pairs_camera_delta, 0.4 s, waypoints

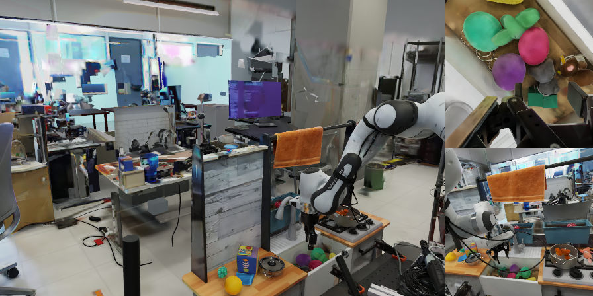R 377 415 1334, 7 95 31, -7 31 -95, 55. Camera 860, 0 -97 -23

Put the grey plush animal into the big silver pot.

position x=-30 y=+29 z=-3 rotation rx=+0.0 ry=-0.9 rz=+2.7 grip=+1
